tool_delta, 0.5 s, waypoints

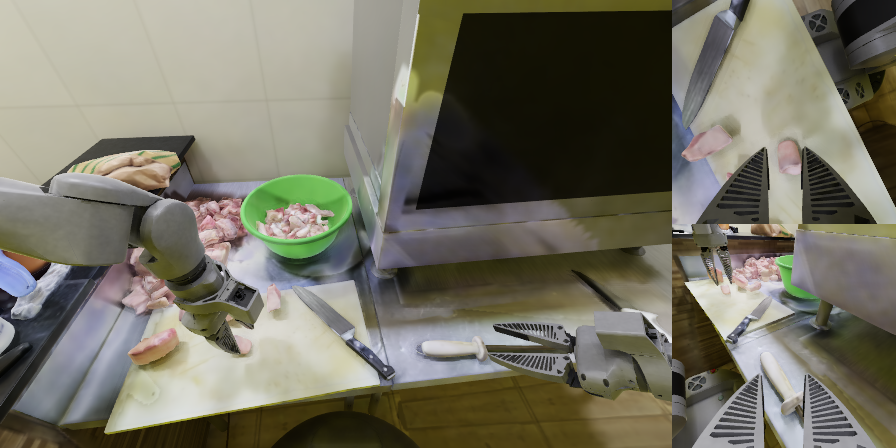R 315 520 241, -68 59 45, 51 -6 86, 53. L -201 553 270, 8 100 6, -29 8 -95, 44. Base. Camera 625, 0 66 75, 100 0 0

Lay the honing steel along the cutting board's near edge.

R487499504516497489501 L481476455502500500501 B500500500
